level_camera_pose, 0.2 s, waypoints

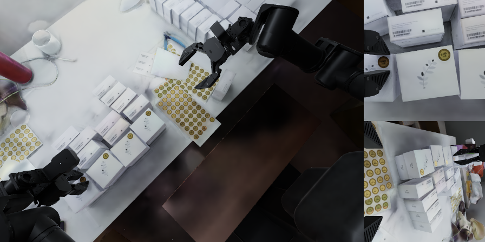R 11 630 295, -72 53 -45, -50 6 86, 108. L -348 655 -70, 0 100 -1, 67 -1 -75, 27. Camera 763, 0 98 21, 100 0 0
R503657324428553455450506586108 L413664233500600499567499425027

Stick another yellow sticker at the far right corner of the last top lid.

L414656233500600500567500425042
